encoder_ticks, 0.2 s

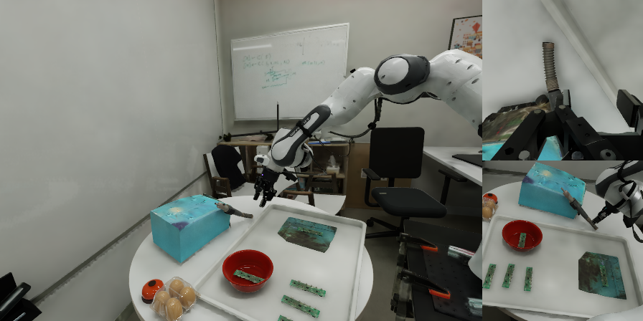R joints -28 49 20 -96 5 160 -77, 740 -101 130, 34 19 -92, -81 56 -18, 54. Camera 302 740 590, 50 -82 -27, -86 -51 -5
1732,2602,2274,954,2102,3865,1174,54

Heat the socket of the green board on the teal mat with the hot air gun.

1717,2693,2326,1082,2079,3822,1066,54
